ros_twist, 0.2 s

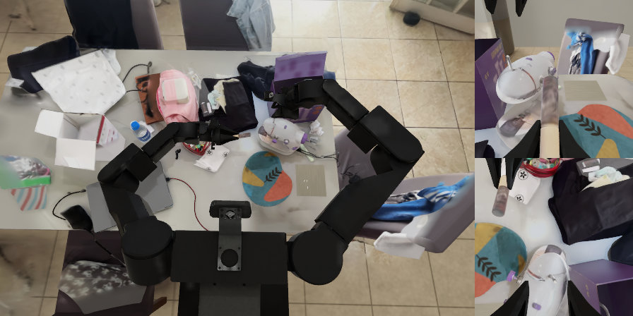R 482 -143 284, 8 49 -87, 100 -1 9, 34. L 422 -5 201, 0 -99 -13, -100 0 0, 15. Camera 2 -17 1172, 32 0 -95, 2 -100 0

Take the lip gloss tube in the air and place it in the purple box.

right_twist: {linear: {x: -0.058, y: 0.077, z: -0.010}, angular: {x: 0.17, y: 0.10, z: -0.01}}
right_gripper: {position: 0.034}
left_twist: {linear: {x: 0.000, y: 0.000, z: 0.000}, angular: {x: 0.00, y: 0.00, z: 0.00}}
left_gripper: {position: 0.010}
